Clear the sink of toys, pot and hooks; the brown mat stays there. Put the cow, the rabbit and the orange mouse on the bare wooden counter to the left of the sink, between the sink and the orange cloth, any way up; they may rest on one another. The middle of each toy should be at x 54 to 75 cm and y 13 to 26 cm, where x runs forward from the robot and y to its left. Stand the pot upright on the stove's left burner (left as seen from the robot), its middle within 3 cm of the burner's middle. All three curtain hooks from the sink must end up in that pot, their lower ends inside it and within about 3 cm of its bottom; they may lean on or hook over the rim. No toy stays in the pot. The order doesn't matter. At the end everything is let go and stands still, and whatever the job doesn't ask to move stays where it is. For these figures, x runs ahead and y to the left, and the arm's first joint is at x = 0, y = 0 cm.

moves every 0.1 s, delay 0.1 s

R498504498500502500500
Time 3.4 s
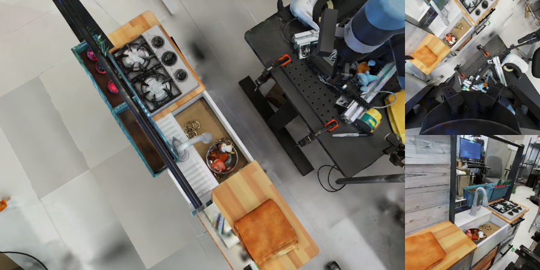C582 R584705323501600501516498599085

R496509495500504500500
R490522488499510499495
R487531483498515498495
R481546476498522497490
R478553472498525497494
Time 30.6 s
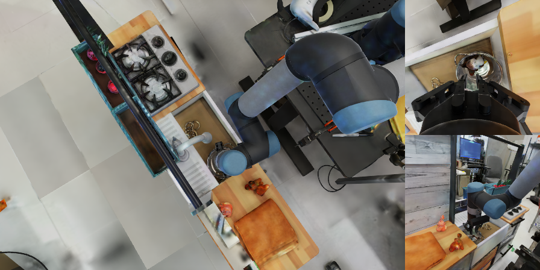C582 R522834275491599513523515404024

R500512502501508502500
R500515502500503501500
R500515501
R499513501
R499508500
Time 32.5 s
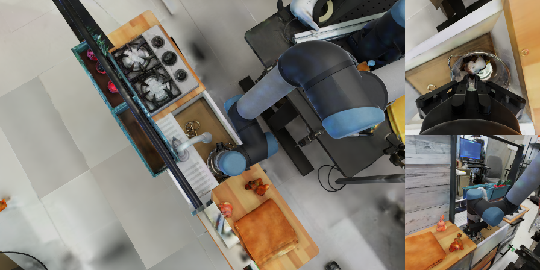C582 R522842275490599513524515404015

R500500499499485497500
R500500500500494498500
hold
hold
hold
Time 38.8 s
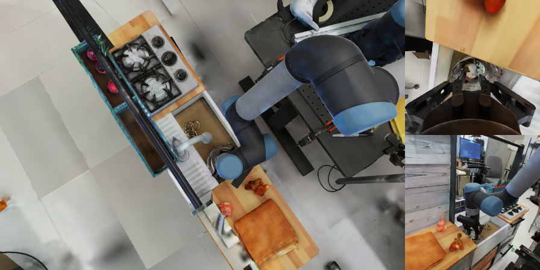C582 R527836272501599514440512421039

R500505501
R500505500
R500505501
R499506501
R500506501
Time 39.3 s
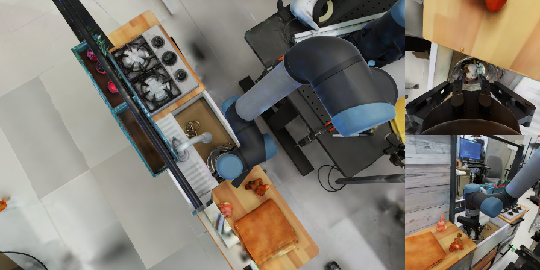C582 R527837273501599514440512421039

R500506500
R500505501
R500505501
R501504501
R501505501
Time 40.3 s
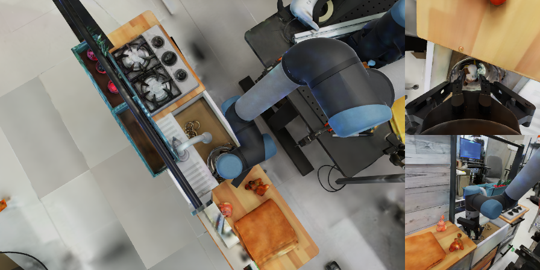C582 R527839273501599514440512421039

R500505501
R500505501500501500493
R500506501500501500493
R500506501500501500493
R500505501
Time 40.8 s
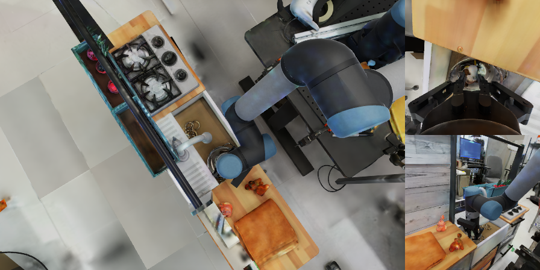C582 R527840273501599514440512421032

R500505501
R500504501
R500503501
R499502501
R500502501
R500502500
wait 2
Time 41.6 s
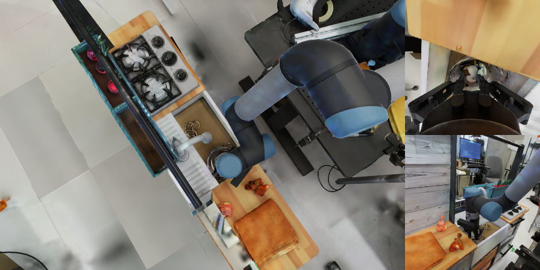C582 R527841273501599514439512421032

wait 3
R500501500
R500502500500500500468
R500502500500500500468
R500501500500500500469
R500501500500500500477
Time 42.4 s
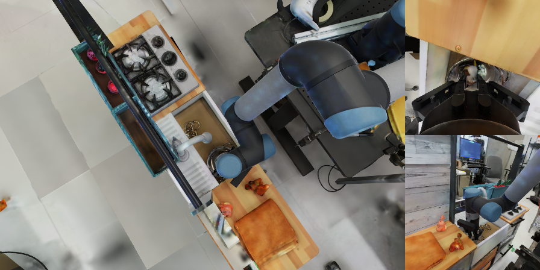C582 R527842273501599514439512421023

R500501500500500500477
R500501500500500500477
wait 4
R500495500
R500490500
R501480500
R500474499
R500474499
R500479499
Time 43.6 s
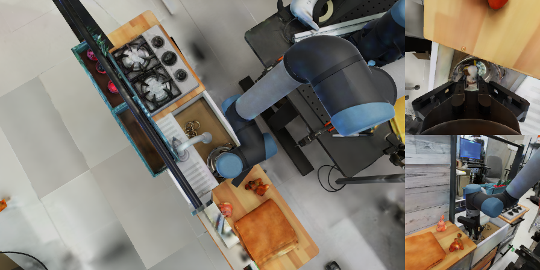C582 R527836273502599514439512421023

R500488499
R500493499
R500497499
R500497499
R500497499
R500497499
R500497499
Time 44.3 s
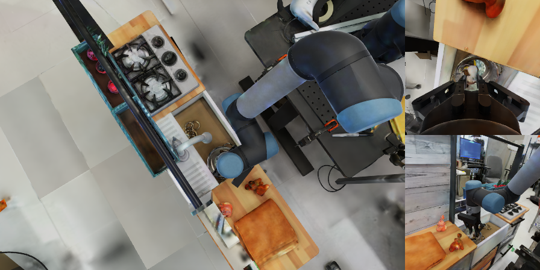C582 R527832273502599514439512421023

R499498499
hold
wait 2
R500494500
R500489499
R502474496
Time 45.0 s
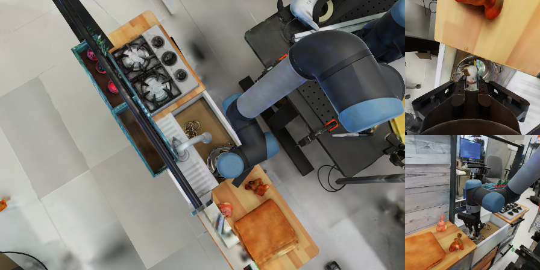C582 R527831273501599514439512421023

R504463493
R507460487
R508465483
R510477474500492500490
R511483467500485500490
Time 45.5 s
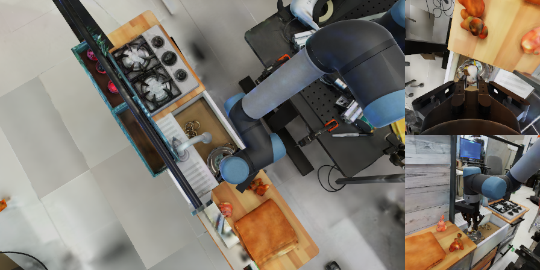C582 R529816268501599514440512421023

R513494456500474500490
R514499449500469500490
R514504452500469500490
R513506459500474500490
R511508470500484500490
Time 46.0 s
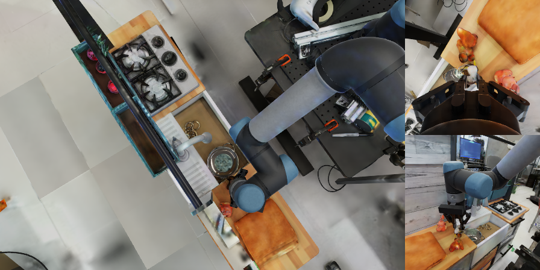C582 R536814248496599513476511404023

R509510475500491500490
R508510483
R508510487
R505507493501500500515
R502505497501500500515
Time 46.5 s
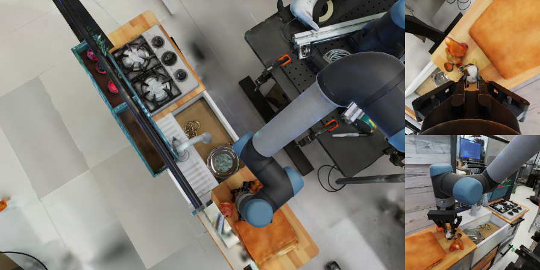C582 R540816238494599512487511401023

R500503500500500500515
R500503501500500499510
R500504501
R500502501
hold
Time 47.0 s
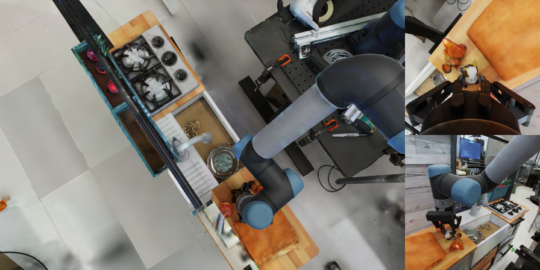C582 R540817238495599512487511402038

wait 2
R498494502
R496488503
R494483507499494499500
R494483511499489499500
R495486515497473496500
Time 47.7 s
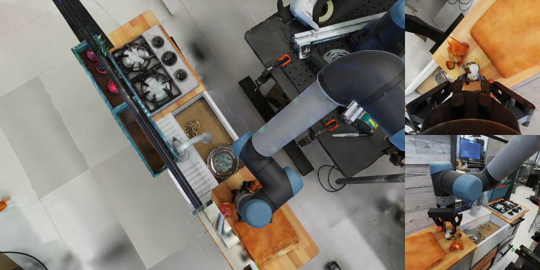C582 R539814240495599512491511401038

R496490515496462494500
R497494518495452491493
R497496521494452491493
R498497523494451491490
R498497523494451492500
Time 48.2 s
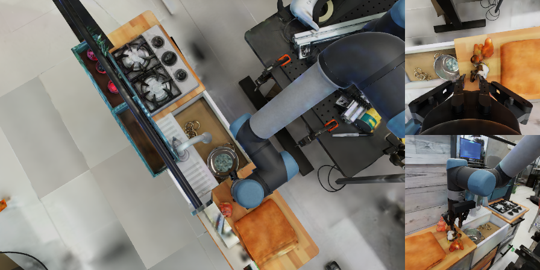C582 R537811248502600504552502415031

R498498522494450492494
R498500523494450491500
R499502521495450491494
R499504521495450491500
R499509523495460493495
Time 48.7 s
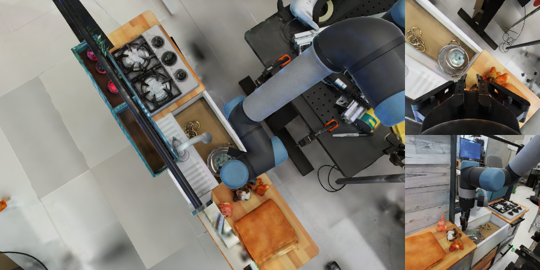C582 R537812258515599502596486478023

R499515527496470495500
R501526528498486498500
R502533528500494499500
R503530522
R502522516
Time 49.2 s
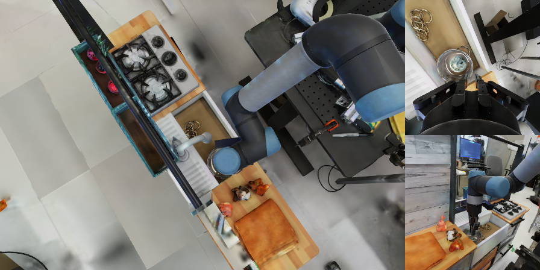C582 R537822270519598504597480512020

R501511507
R501505503
hold
hold
R502506501
R502511501
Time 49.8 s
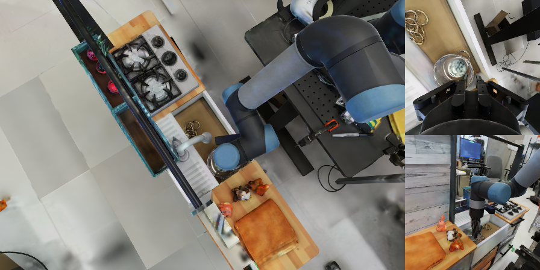C582 R537826272520598504597480512020

R504518502
R505522502
R505521501
R504517501
R502509500
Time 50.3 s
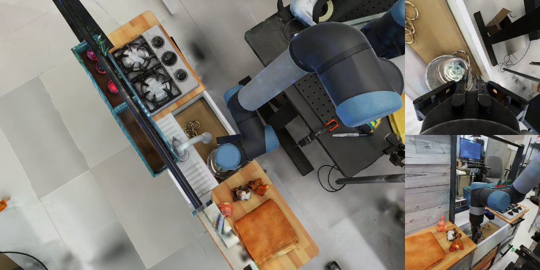C582 R539834273520598504597480512020

R501504500
R500501499500500499480
R500501499500500499480
R500501499500500499481
R500501500500500500490
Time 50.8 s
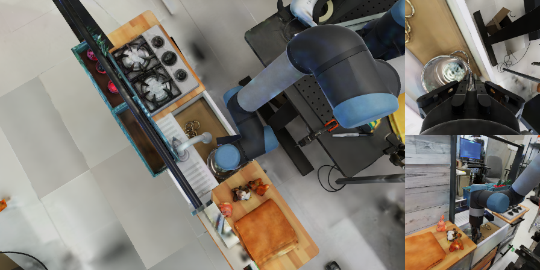C582 R539835273520598504597479512010

R500501500500500500490
R500501500500500500490
R500496503
R500491506
R502482509
R503476510
R503476509
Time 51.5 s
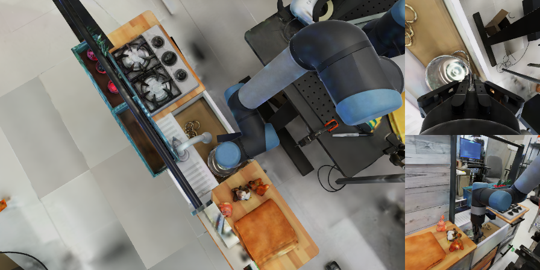C582 R540832275521598504597479512009

R501480507
R500489503
R500494501
R499498500
R499498500
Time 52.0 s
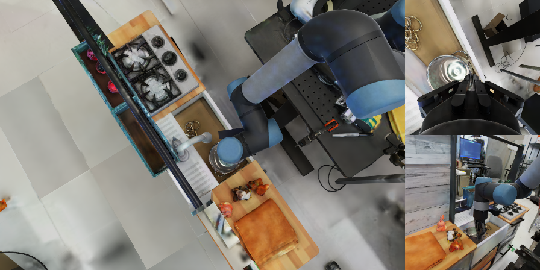C582 R540826277521598504597479512008

R499497500
R499497500
R499498500
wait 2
R498495501499498502492
R497490501499495505492
R495479506496488511492
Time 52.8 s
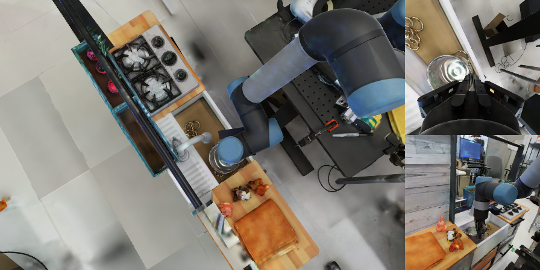C582 R540825278519598504597480513008

R494471510494482516492
R494464524494482516492
R496463534495485514492
R499467552497492507492
R502472561499496503492
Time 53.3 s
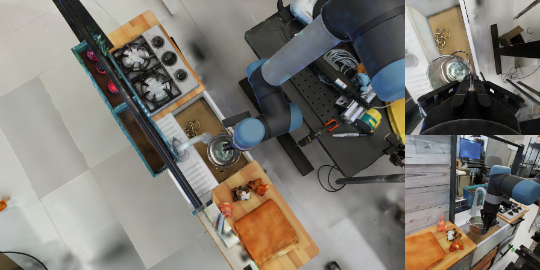C582 R538811287498600498593502536008

R494478565
R485482562
R466486555
R455489550
R442491541
